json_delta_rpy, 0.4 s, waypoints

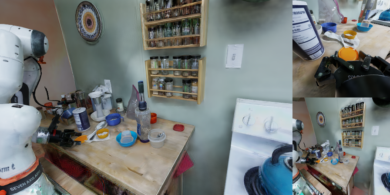R 314 155 8, 72 -54 -43, -60 -80 0, 88. Camera -70 -618 519, 77 54 -35, 54 -83 -9

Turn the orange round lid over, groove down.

{"arm": {"position": {"x": -1.4, "y": 0.7, "z": 2.0}, "grip": 0.43}}
